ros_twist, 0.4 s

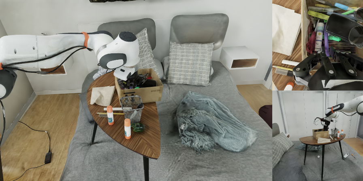R 825 11 81, 16 28 -95, 97 -24 10, 22. Camera 462 -728 652, 38 72 -58, 88 -47 0

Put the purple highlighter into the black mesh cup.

twist: {linear: {x: 0.005, y: 0.003, z: -0.023}, angular: {x: 0.00, y: 0.00, z: 0.01}}
gripper: {position: 0.022}
